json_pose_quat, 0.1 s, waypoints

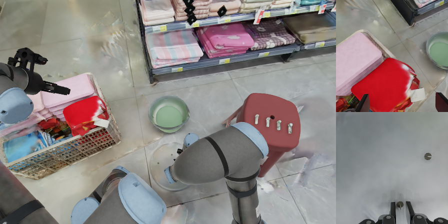R 423 -64 26, 0 -1 -100, 3 100 -1, 18. L 374 486 604, 48 0 -88, 0 -100 0, 87. Camera 87 -38 1171, 47 14 -87, 28 -96 0
{"right": {"position": [0.423, -0.064, 0.026], "rotation": [0.002, 0.015, 1.000, -0.004], "gripper": 0.018}, "left": {"position": [0.374, 0.486, 0.604], "rotation": [0.002, 0.969, 0.002, 0.247], "gripper": 0.087}}

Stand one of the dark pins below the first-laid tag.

{"right": {"position": [0.423, -0.063, 0.024], "rotation": [0.002, 0.014, 1.000, 0.001], "gripper": 0.017}}
